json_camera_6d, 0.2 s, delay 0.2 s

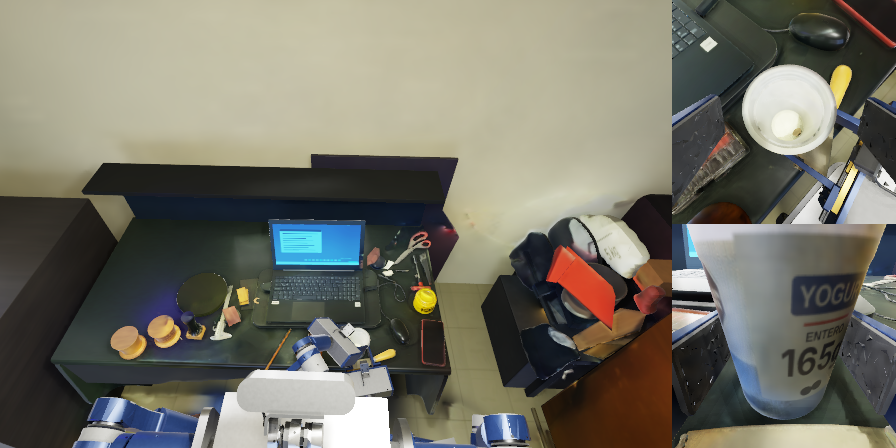R 77 433 1249, -17 -65 74, 99 -12 12, 61. L 58 373 1163, 47 21 86, 66 55 -50, 85. Camera 1245, 1 -68 -73
{"right": {"position": [0.077, 0.433, 1.249], "rotation": [-0.016, -0.750, -0.662, 0.985, -0.124, 0.116], "gripper": 0.061}, "left": {"position": [0.058, 0.373, 1.163], "rotation": [0.582, -0.804, -0.120, 0.662, 0.555, -0.504], "gripper": 0.085}}

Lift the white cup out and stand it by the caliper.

{"right": {"position": [0.077, 0.433, 1.248], "rotation": [-0.016, -0.749, -0.662, 0.985, -0.124, 0.116], "gripper": 0.056}, "left": {"position": [0.065, 0.379, 1.179], "rotation": [0.585, -0.802, -0.120, 0.661, 0.557, -0.503], "gripper": 0.086}}
